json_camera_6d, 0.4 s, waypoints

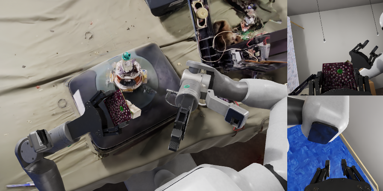R 62 88 433, -34 50 -80, 9 -83 -55, 26. L -61 30 498, 83 -43 -35, 41 90 -13, 70. Camera 1007, 0 -26 -97
{"right": {"position": [0.062, 0.088, 0.433], "rotation": [0.936, 0.259, -0.238, 0.089, -0.829, -0.552], "gripper": 0.026}, "left": {"position": [-0.061, 0.030, 0.498], "rotation": [-0.374, 0.039, -0.927, 0.409, 0.904, -0.127], "gripper": 0.070}}

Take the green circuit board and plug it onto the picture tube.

{"right": {"position": [0.062, 0.088, 0.433], "rotation": [0.936, 0.259, -0.239, 0.088, -0.829, -0.552], "gripper": 0.026}, "left": {"position": [-0.099, -0.035, 0.535], "rotation": [0.021, -0.244, -0.969, 0.476, 0.855, -0.205], "gripper": 0.029}}
